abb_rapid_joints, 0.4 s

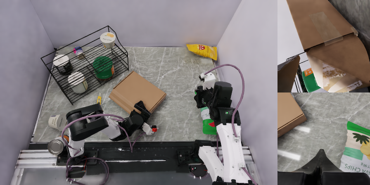R joints -4 43 49 -43 -16 -11, 237 -283 218, 79 21 -58, 26 -96 1, 0. L joints -67 109 33 47 -29 77, 258 -17 47, 75 -52 -42, -32 27 -91, 85. Camera -181 21 963, 51 -3 -86, -2 -100 2
T_ROB_R: MoveAbsJ [-4.5,43.1,48.9,-42.9,-15.6,-11.4], vmax, fine, tool0;
T_ROB_R: g_MoveTo 0.0;
T_ROB_L: MoveAbsJ [-67.1,108.8,32.7,46.6,-28.8,77.4], vmax, fine, tool0;
T_ROB_L: g_MoveTo 85.0;

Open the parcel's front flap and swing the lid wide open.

T_ROB_L: MoveAbsJ [-68.5,105.3,30.4,45.5,-30.2,75.5], vmax, fine, tool0;
T_ROB_L: g_MoveTo 86.2;
